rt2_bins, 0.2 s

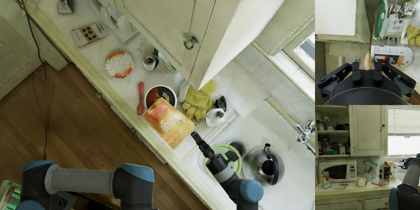R 527 -456 243, 47 87 15, 13 10 -99, 44. Camera 367 -368 1535, 16 7 -98, 41 -91 0

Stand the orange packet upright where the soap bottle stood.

0 132 136 129 128 128 128 124
